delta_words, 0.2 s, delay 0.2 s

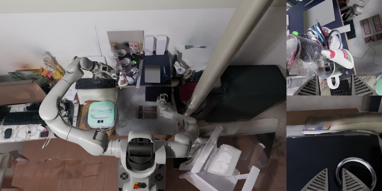R 188 1542 856, 2 64 77, 100 1 -3, 23. L -253 1030 784, 35 85 40, -15 47 -87, 58. Camera 1597, 0 87 49, 100 0 0

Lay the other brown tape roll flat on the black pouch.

R right 3 up 47 near 19 tipaway 0 open 1 L right 0 tipaway 0 open 2
